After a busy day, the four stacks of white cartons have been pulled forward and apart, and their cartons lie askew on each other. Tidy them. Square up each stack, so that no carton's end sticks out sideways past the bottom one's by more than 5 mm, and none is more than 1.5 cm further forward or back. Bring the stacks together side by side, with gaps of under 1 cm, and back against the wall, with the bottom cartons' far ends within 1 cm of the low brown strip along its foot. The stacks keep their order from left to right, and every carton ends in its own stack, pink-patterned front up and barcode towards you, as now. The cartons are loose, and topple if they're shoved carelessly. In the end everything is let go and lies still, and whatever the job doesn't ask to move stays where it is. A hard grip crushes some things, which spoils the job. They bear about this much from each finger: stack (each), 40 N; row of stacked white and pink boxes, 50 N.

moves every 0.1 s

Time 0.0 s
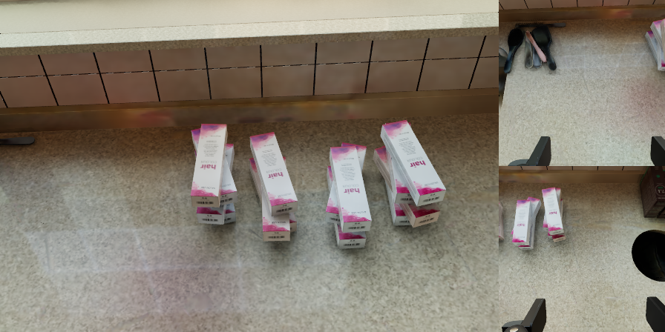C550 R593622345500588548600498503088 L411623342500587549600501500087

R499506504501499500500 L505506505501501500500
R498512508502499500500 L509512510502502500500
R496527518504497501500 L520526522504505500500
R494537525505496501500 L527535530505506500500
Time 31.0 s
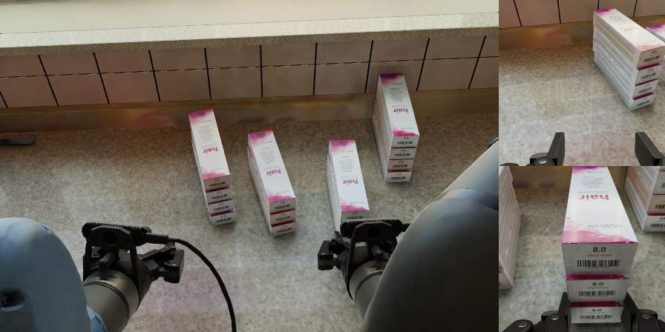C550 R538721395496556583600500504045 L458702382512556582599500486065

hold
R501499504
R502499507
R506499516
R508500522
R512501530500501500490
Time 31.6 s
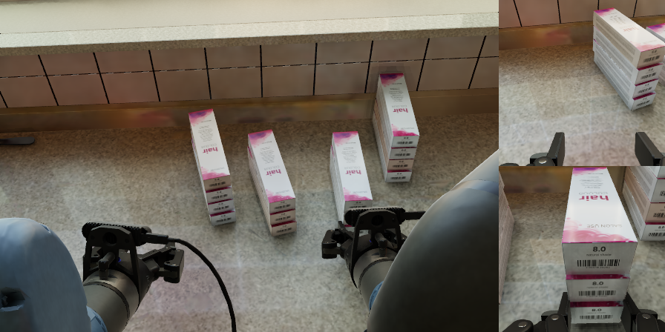C550 R541721401496556583600500504045 L458702382512556582599500486065

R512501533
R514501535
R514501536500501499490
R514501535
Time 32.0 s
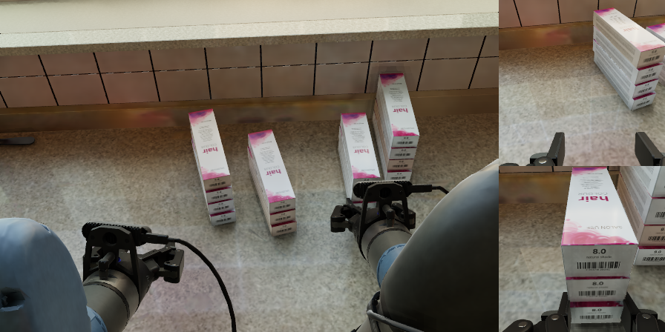C550 R546721414498556583600500503045 L458702382512556582599500486065

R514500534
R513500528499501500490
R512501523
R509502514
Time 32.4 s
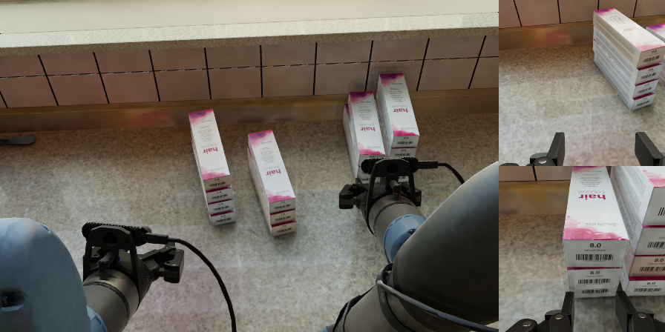C550 R550721424499556583600500502038 L458702382512556582599500486065

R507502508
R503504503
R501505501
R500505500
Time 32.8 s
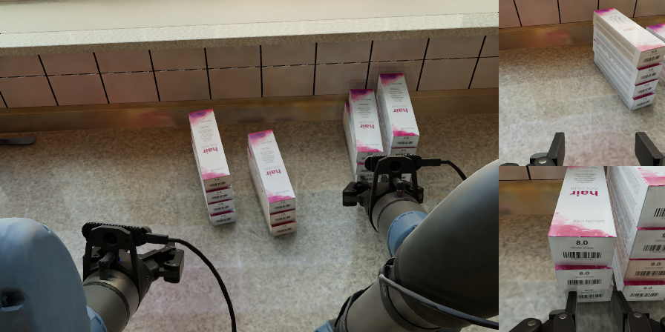C550 R552722425499557582600500502035 L458702382512556582599500486065

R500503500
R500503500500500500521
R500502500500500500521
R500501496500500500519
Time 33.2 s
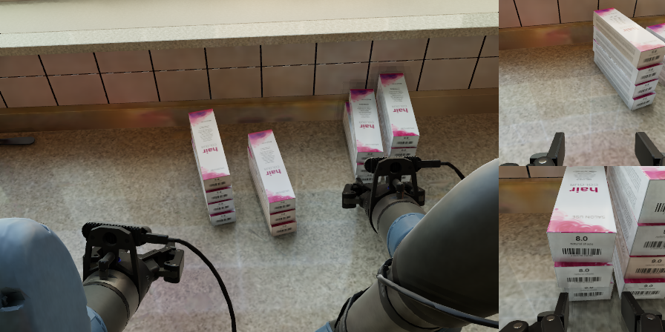C550 R552723425499557582600500502053 L458702382512556582599500486065

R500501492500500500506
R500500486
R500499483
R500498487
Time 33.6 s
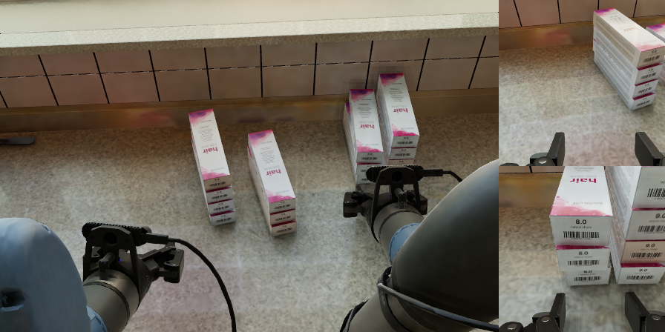C550 R552723421499557582600500502056 L458702382512556582599500486065

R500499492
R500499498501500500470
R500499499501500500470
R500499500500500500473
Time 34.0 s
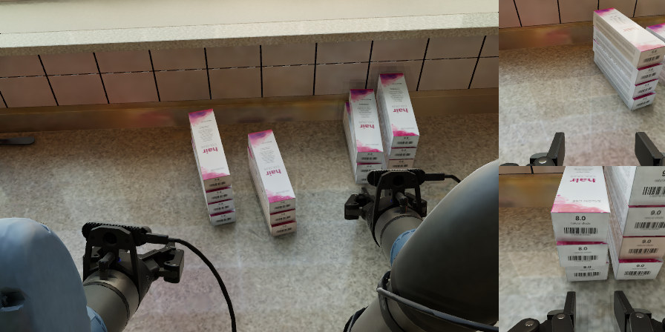C550 R552723419499556583600500502038 L458702382512556582599500486065

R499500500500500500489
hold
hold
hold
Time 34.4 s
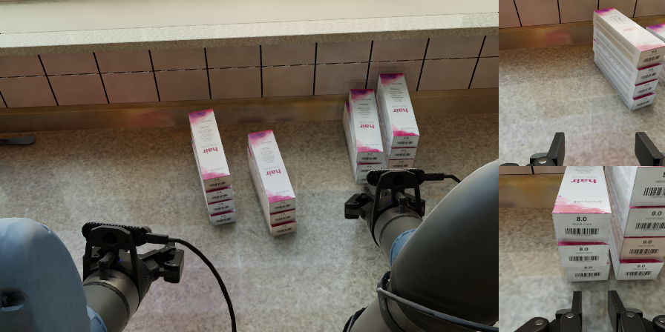C550 R552723419499556583600500502027 L458702382512556582599500486065

hold
R497499500497503500500
R495497499495507500500
R488492499491515501500
R484489499488521502500
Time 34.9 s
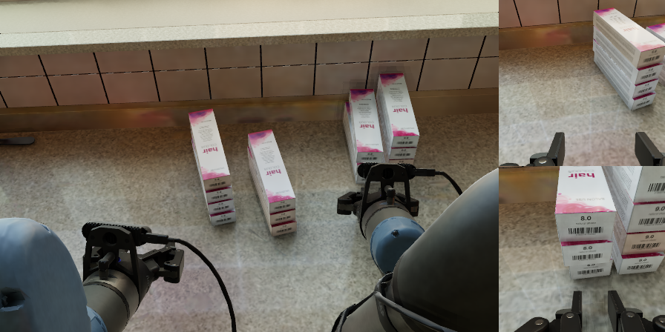C550 R549722418508563577599500489027 L458702382512556582599500486065

R478485500485529504500
R477484499483533505500
R477484502483538508500
R479486505483540510500
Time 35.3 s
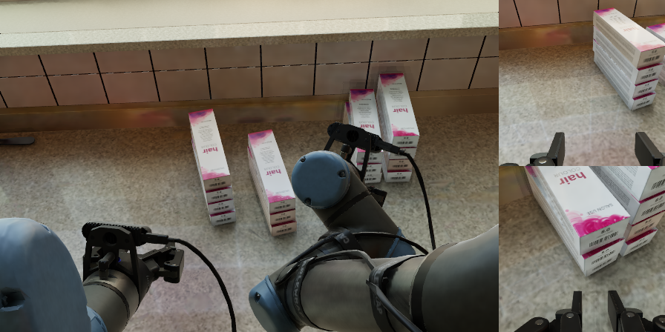C550 R541717418532579552586500449027 L458702382512556582599500486065

R484490514485542513540
R489493520487542513540
R496499527491542512540
R498501531493540511540
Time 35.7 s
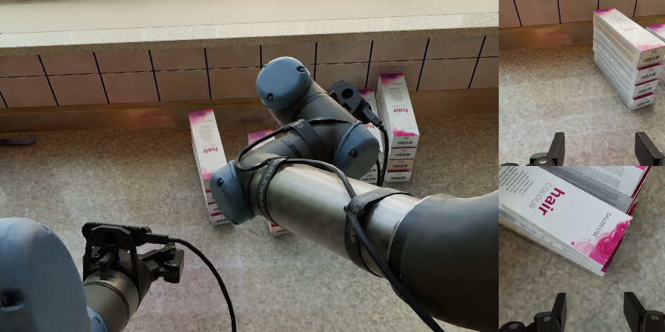C550 R537715426537591520547500412061 L458702382512556582599500486065

R501506534497536507534
R502509535499533504521
R502514533500526501508
R503515532500522500500
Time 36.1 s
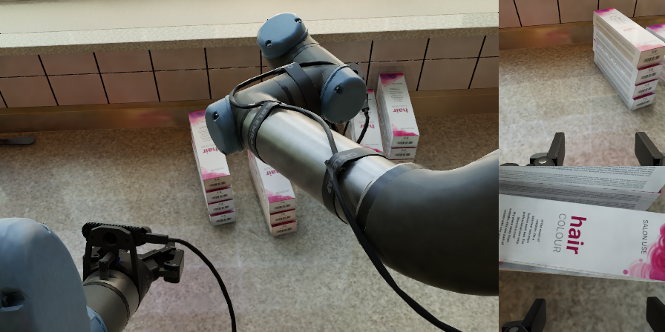C550 R538718439537593504510500400088 L458702382512556582599500486065

R503516526500512500500
R504515522500507500500
R503512512
R502509507
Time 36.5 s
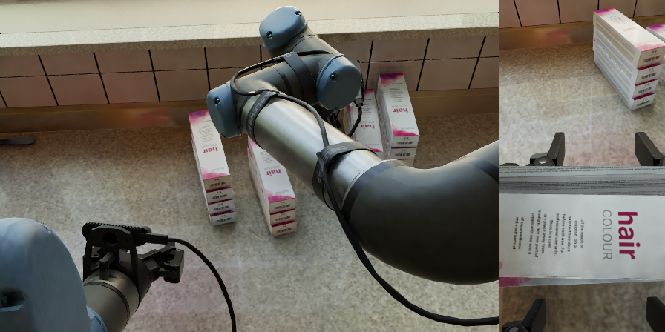C550 R539723446538593500501500400088 L458702382512556582599500486065

R501504501
R500502501
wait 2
R502500501
R503500501
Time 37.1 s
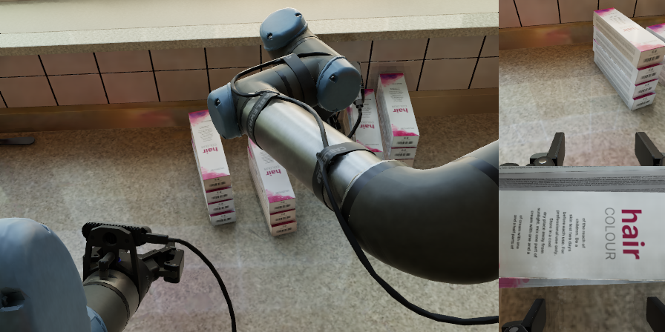C550 R539724446538593500501500400088 L458702382512556582599500486065

R506500502
R507500501
R510500501
R510500501
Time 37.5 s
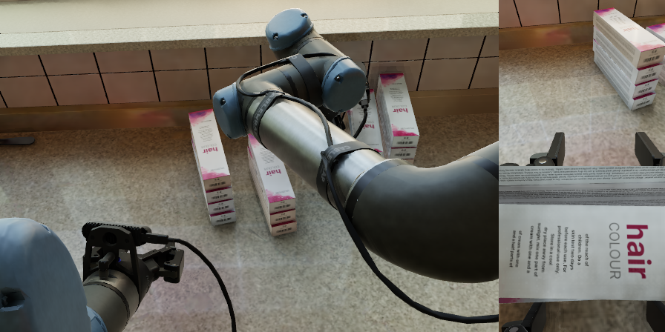C550 R542725446538593500501500400088 L458702382512556582599500486065

R510498502
R509498501
R508498501
R506498501
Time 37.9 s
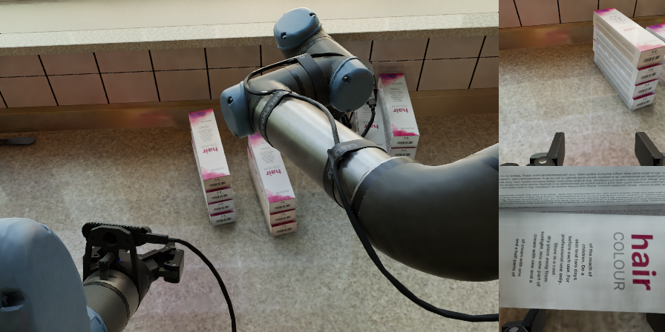C550 R545725446538593500501500400088 L458702382512556582599500486065

R503498501
R502498500
R498498500
R494498500
R491498500
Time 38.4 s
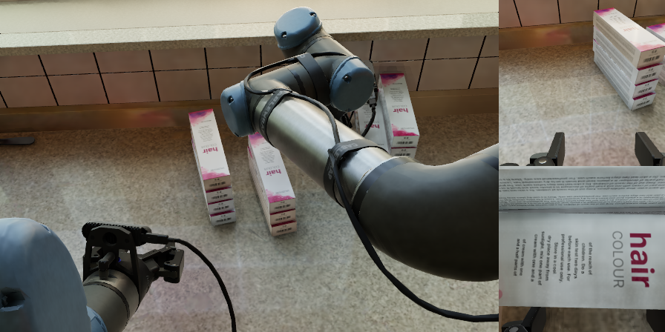C550 R545724446538593500501500400088 L458702382512556582599500486065

R489499500
R493501500
R496501500
hold
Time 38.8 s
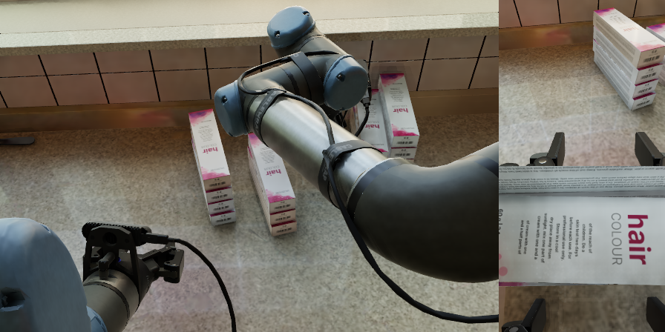C550 R542724447538593500501500400088 L458702382512556582599500486065

hold
R500496500
R500492500
R503488500
R505484501
R508488501
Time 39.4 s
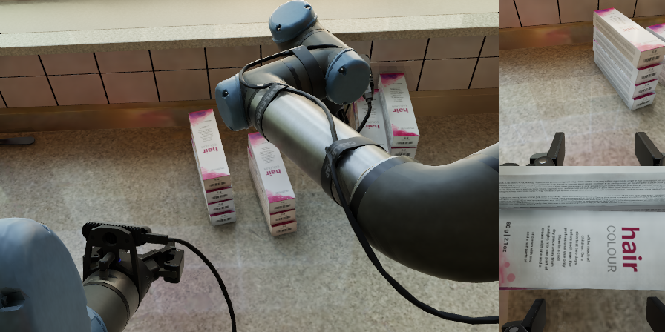C550 R543720446538593500501500400088 L458702382512556582599500486065

R508494501
R506498501
R504498500
R502498500
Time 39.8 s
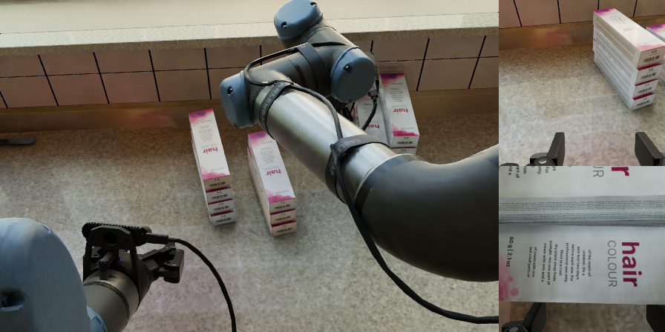C550 R545720446538593500501500400088 L458702382512556582599500486065

R501498500
R495496499
R489494497
R482488486
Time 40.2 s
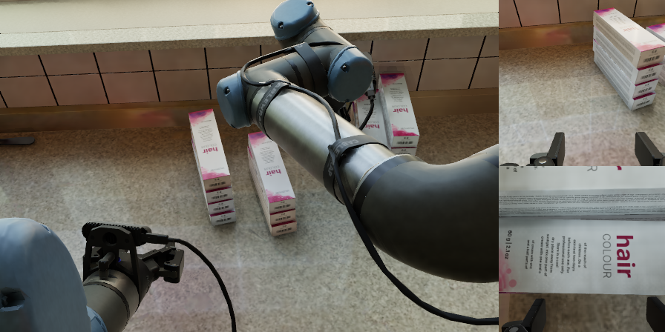C550 R543719446538593500501500400088 L458702382512556582599500486065

R480483476500499500500
R486478460500492498500
R493477453500486496500
R500477445502475492500
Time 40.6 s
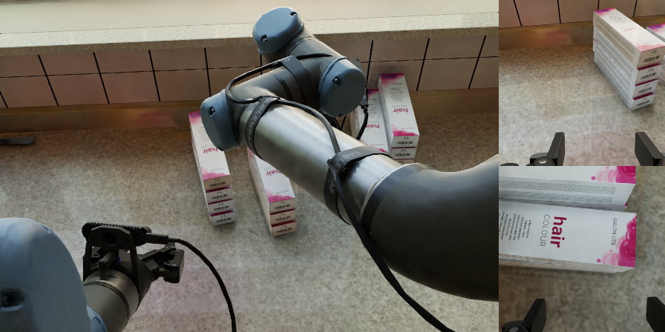C550 R538712431541591505513499401088 L458702382512556582599500486065

R501479442503469490500
R501484439505460488500
R501488439507456487500
R497496443510451487478
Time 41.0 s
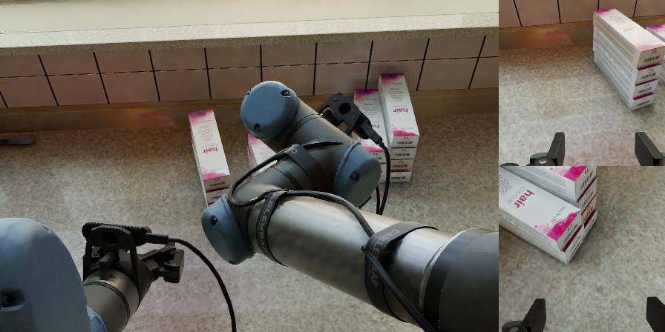C550 R538707409545583533560500420087 L458702382512556582599500486065

R493500447512450488478
R479509457513449491481
R469514464514450492500
R459521479515453495500
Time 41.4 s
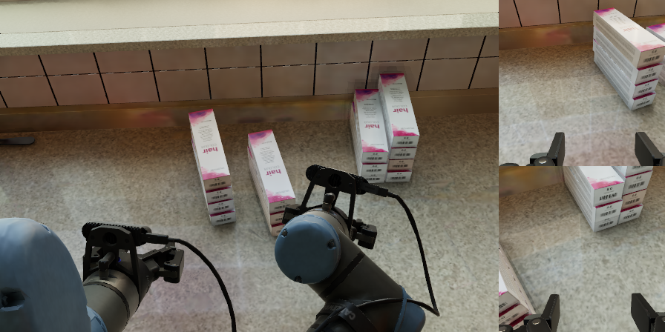C550 R530710394520570569596501472066 L458702382512556582599500486065

R456524488515456497500
R457525496512462499500
R460523497510468500500
R473517498506480500500
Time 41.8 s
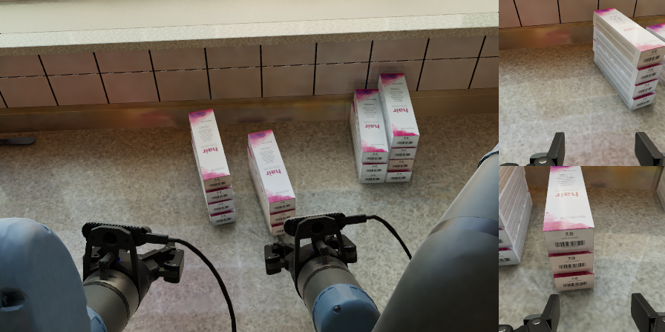C550 R515718392486558580598500517066 L458702382512556582599500486065

R483511499504488500500
R493504500501495500500
R497502500
hold
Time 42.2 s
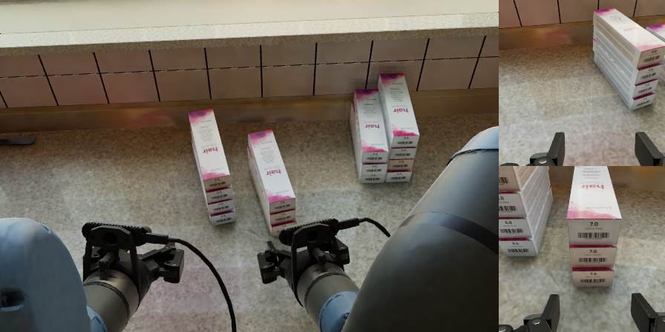C550 R512720392480557580597500525066 L458702382512556582599500486065

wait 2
R499502504
R498504509
R496507517500501500490
R495509521500501500490
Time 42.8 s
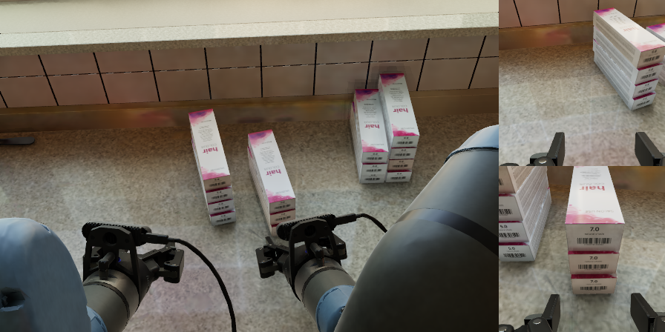C550 R511722396480556580597500524061 L458702382512556582599500486065

R494507523500500500491
R495505521
R497502514
R499502507
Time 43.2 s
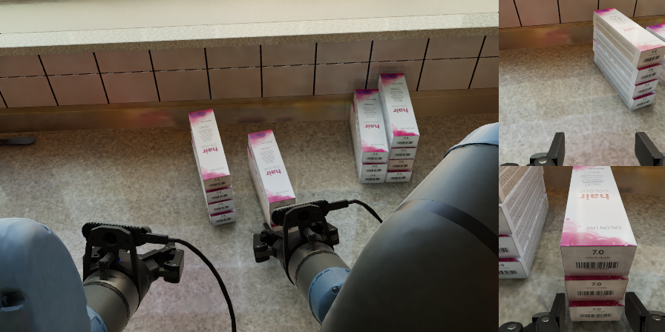C550 R509723403480556580597500524057 L458702382512556582599500486065

R500501502500500500482
R500501501500500500482
R500501500500500500484
R500500500500500499493
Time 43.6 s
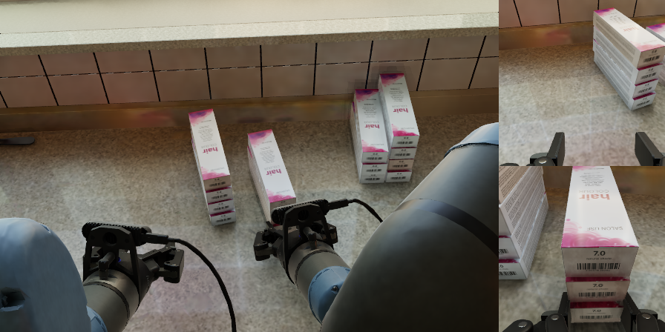C550 R509723403480556580597500524045 L458702382512556582599500486065

R500499500500500499493
R500497500500500500493
R500495500
R500494500
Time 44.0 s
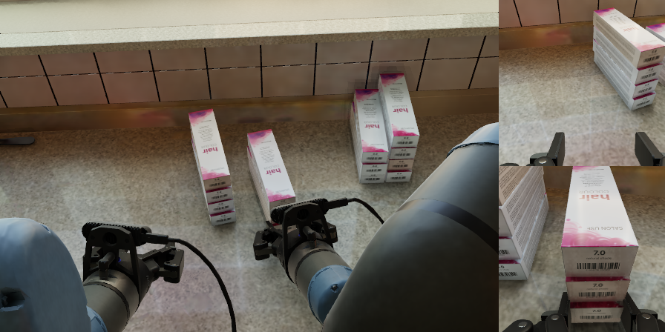C550 R509722403480556580597500525045 L458702382512556582599500486065

R500495500
R500498500
hold
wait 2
R503499503500501500490
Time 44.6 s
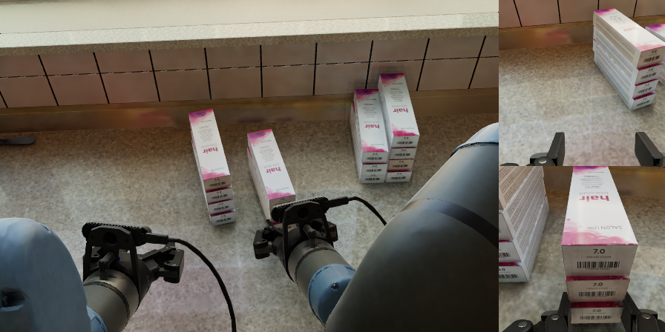C550 R509721403480556580597500524045 L458702382512556582599500486065

R506499505
R514499510500504500490
R519499513500505500490
R526499518500507500490
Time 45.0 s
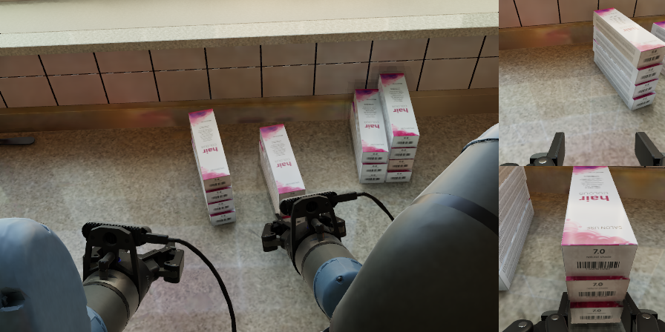C550 R513721406483556581598500521045 L458702382512556582599500486065

R529500521500507500490
R532500523500508500490
R533501523500508499490
R533501522500508499490
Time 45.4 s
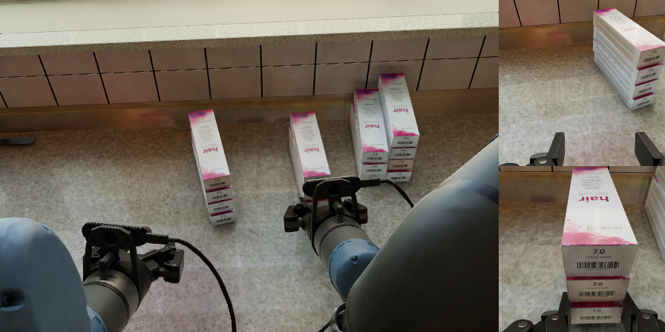C550 R526721414492556582599500510045 L458702382512556582599500486065

R532501522500508500490
R529501519500507500490
R527501517500506500490
R520501511500504499490
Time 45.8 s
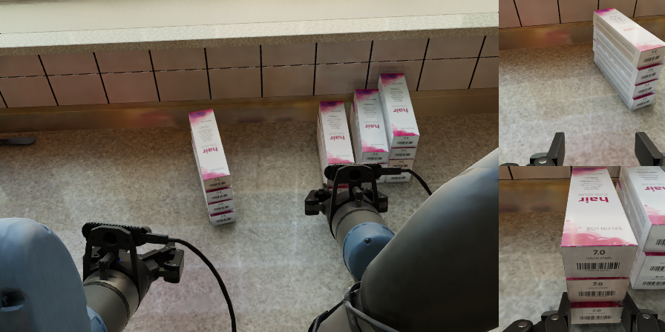C550 R536721421498556583600500502045 L458702382512556582599500486065

R516501508500503500490
R508503503
R505504502
R500505500
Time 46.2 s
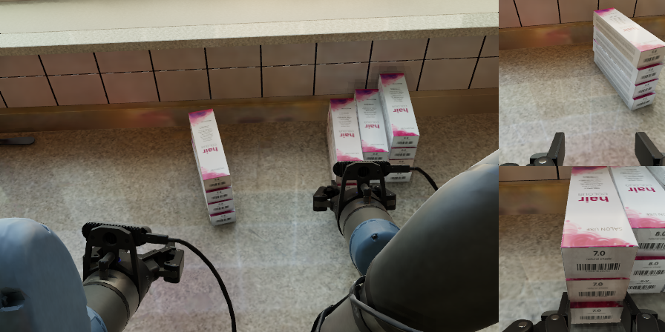C550 R539722422500556583600500500045 L458702382512556582599500486065

R500505500
R500504500500500500514
R500503501500500500511
R500502496500500500511
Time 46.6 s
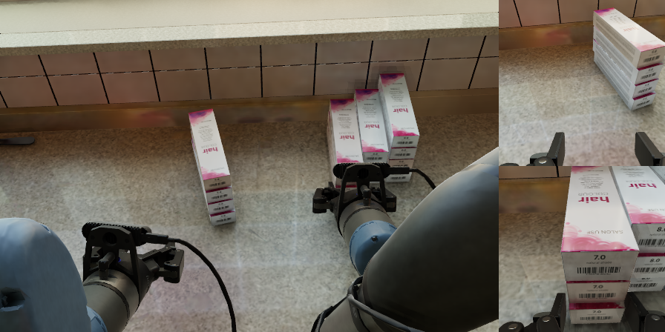C550 R539723422500556583600500500056 L458702382512556582599500486065

R500501491
R500501485
R500499483
R500500487
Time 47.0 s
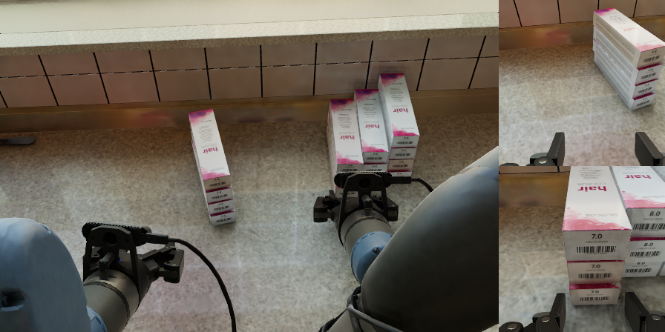C550 R540723417500556583600500500056 L458702382512556582599500486065

R500500493
R499499498500500499470
R500499499500500499470
R500499500500500500473
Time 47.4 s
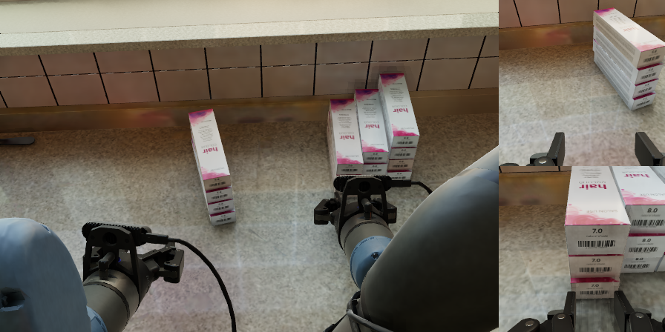C550 R539723416500556583600500500032 L458702382512556582599500486065

R500500500500500500489
hold
hold
hold
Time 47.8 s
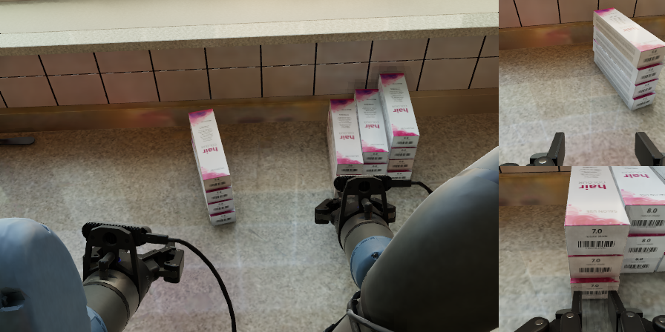C550 R539723416500556583600500500027 L458702382512556582599500486065

hold
R500500501
R500499502500498500500
R500499506
R500499508
R500499511
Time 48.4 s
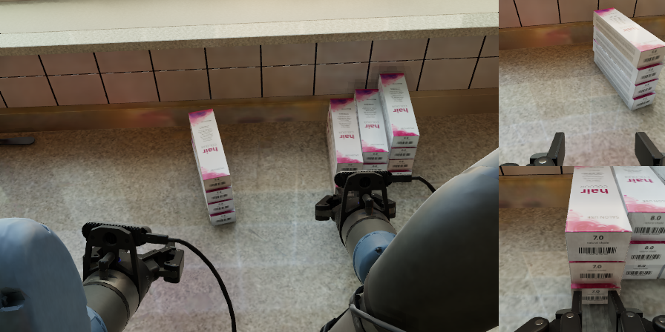C550 R539722418499556583600500502027 L458702382512556582599500486065

R500501511
R501501512
R500502512
R500501511
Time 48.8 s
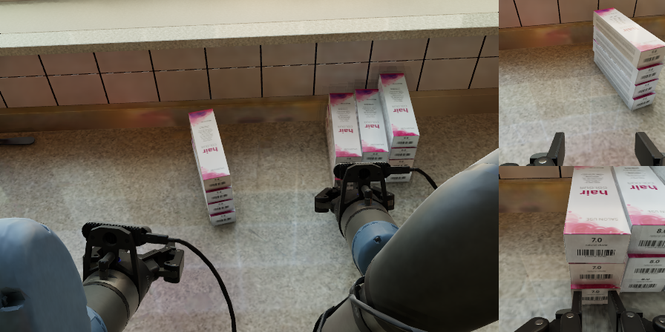C550 R539722423499556583600500502027 L458702382512556582599500486065

R500501511
R501501508
R500502507
R500502503
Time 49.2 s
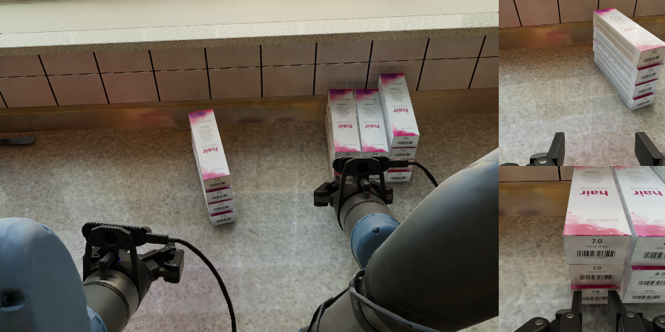C550 R539722425499556583600500502027 L458702382512556582599500486065

R500501502
R501500491
R501499483
R504495467500499500500
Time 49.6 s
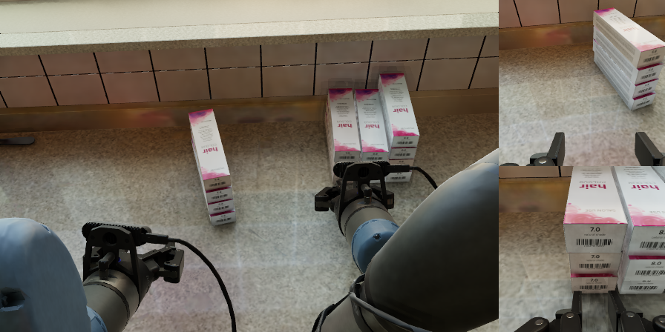C550 R539722423499556583600500502027 L458702382512556582599500486065

R507491459
R518482452499498500500
R526474453498498501500
R537466462497496501500
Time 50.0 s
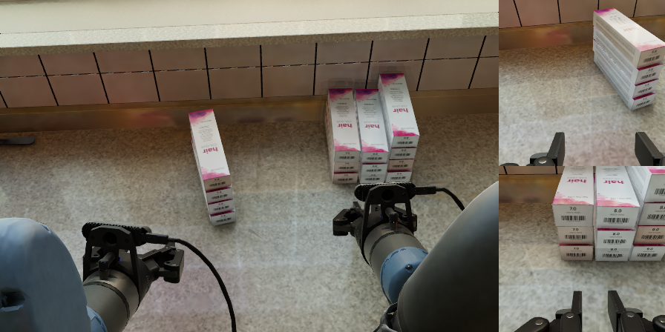C550 R546715405496558582600500504027 L458702382512556582599500486065

R542463472497495500500
R548460479497495499540
R550459480497495500540
R550460481497495500540
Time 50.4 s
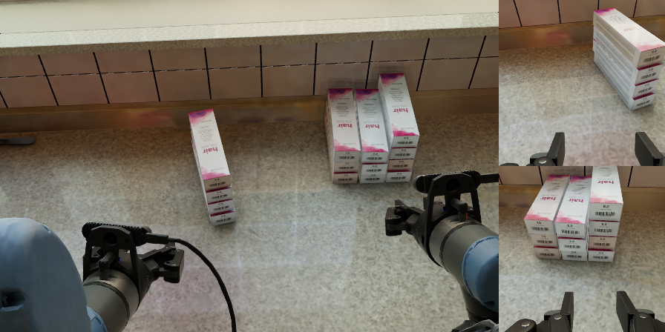C550 R561703397492561579599500510042 L458702382512556582599500486065

R548461482496495500540
R541466484497495499534
R536470486497496500521
R524481491499497500508
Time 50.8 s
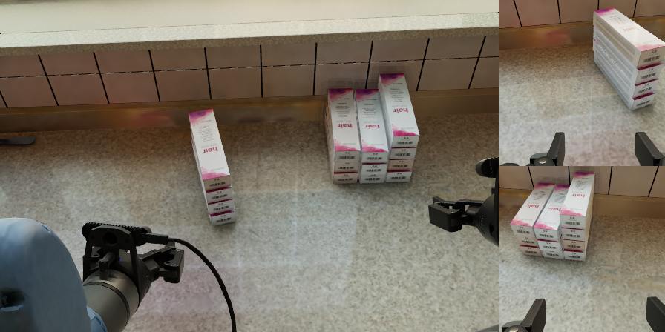C550 R577690391487564576599500516088 L458702382512556582599500486065

R516487494
R506495498
R502498499
hold
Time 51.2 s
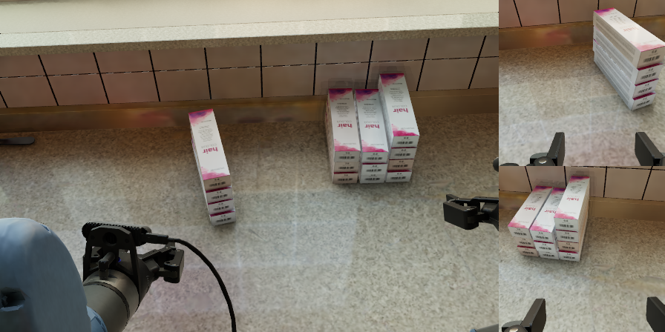C550 R581687389487564576598500518088 L458702382512556582599500486065

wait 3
L506504503500498500500
L512507507500495500500
L524515515501490500500
L532521520501487500500
